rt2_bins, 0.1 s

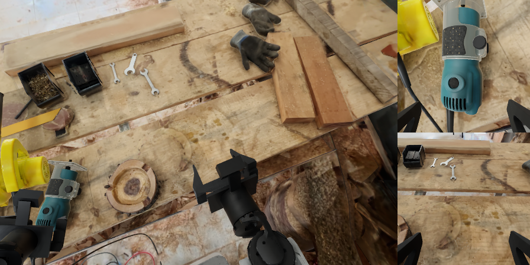R 442 -251 217, 93 0 -37, 0 -100 1, 89. L 497 173 120, 55 3 -84, -41 -86 -30, 89. Camera 324 -163 678, 39 -17 -90, -39 -92 0

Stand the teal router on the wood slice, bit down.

0 128 128 128 128 128 128 3 128 128 127 128 128 128 2
